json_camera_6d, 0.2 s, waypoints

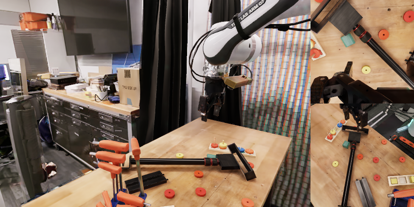R 216 59 715, -1 95 30, -72 20 -67, 79. Camera 475, -2 -97 -25
{"arm": {"position": [0.216, 0.059, 0.715], "rotation": [0.697, 0.223, -0.682, -0.717, 0.198, -0.668], "gripper": 0.079}}

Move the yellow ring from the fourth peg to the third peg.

{"arm": {"position": [0.263, 0.065, 0.792], "rotation": [0.666, 0.213, -0.715, -0.746, 0.190, -0.638], "gripper": 0.079}}
